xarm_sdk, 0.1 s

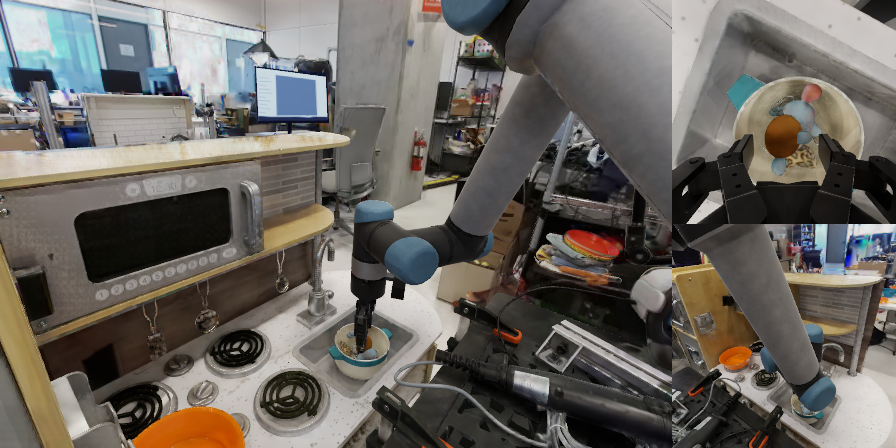R 574 -110 78, 0 -1 -100, -45 89 -1, 58. Camera 234 393 572, 61 -70 -37, -74 -67 5
arm.set_servo_cartesian([574.3, -109.7, 78.4, -179.4, -0.6, -153.3])
arm.set_gripper_position(576)

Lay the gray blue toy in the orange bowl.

arm.set_servo_cartesian([574.1, -109.6, 74.6, -179.4, -0.5, -153.2])
